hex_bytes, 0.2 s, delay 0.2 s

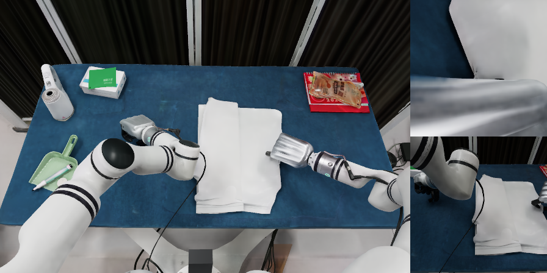R 249 831 378, -10 100 2, -92 -10 38, 9, tips -18 98 106, -37 112 135, -42 82 97, -58 80 90, -63 82 58. L -192 836 437, 0 100 0, -51 0 86, 15, tips 6 94 116, 23 109 141, 29 82 92, 42 78 76, 60 72 74. Camera 842, 1 88 48, 100 -1 0

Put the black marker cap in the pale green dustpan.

800800800800800800FFF8008008008008008008008008008008008008008008009208246988118038ABFFF800800800800800800800800800800800800800800800
